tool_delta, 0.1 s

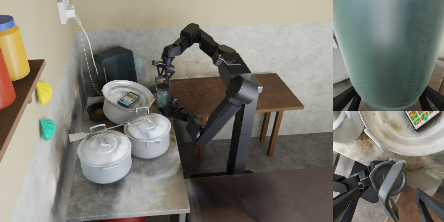R -19 988 1832, -23 95 -22, -50 8 86, 88. L -20 1210 1826, -77 4 64, 64 -1 77, 80. Camera 1268, 0 56 83, 100 0 0

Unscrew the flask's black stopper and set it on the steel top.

R505520494499499505512 L500500500500500500480
